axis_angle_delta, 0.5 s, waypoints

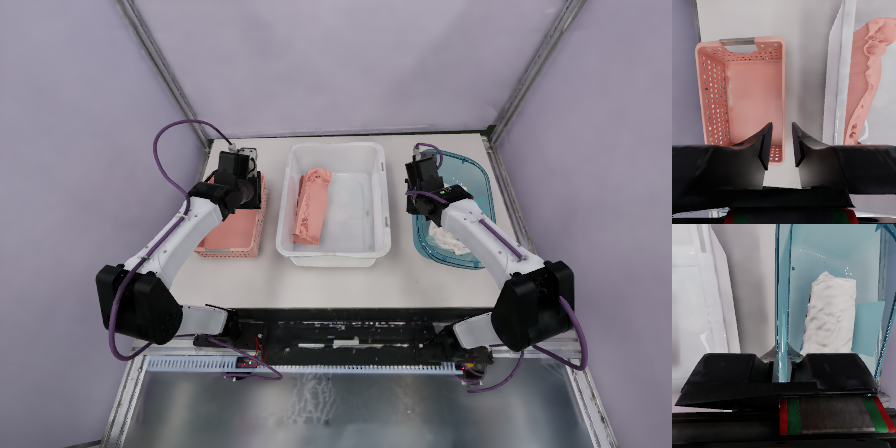R 363 -209 161, 67 -9 -74, -4 -99 9, 11. L 354 275 172, 66 10 -74, 5 -99 -9, 29. Camera -106 -24 859, 49 6 -87, 6 -100 -3

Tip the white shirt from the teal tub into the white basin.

right position: 0.2 0.0 -0.4; rotation: -0.97 -0.26 0.02 0.4; gripper: 0.0
left position: 0.0 0.0 0.0; rotation: 0.33 0.81 -0.49 0.1
